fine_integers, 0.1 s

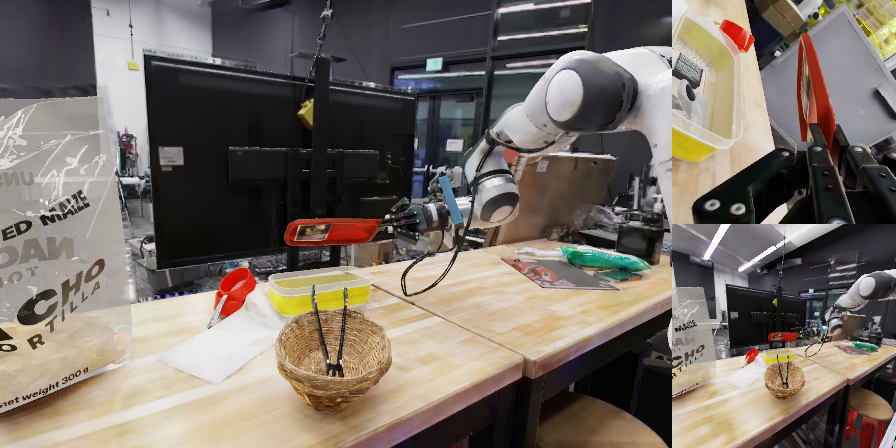R 665 -53 177, 50 85 -15, 62 -23 75, 10. Camera -32 604 345, 79 -58 -18, -59 -81 4
66521,-5276,17671,-13357,-18720,-19692,1017

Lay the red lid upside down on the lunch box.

66841,-5503,18167,-15671,-15016,-17542,0
